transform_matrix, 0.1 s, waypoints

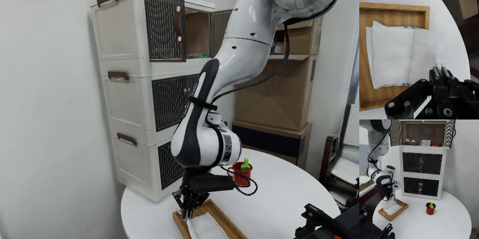R 494 240 101, 2 25 -97, 7 97 25, 9. Camera 14 494 589, 85 -44 -29, -47 -88 -6
matrix: -0.997 0.071 0.018 0.494 0.073 0.966 0.246 0.240 0.000 0.247 -0.969 0.101; gripper: 0.009

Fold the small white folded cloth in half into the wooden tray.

matrix: -0.998 0.067 0.015 0.493 0.069 0.970 0.235 0.237 0.002 0.235 -0.972 0.103; gripper: 0.000
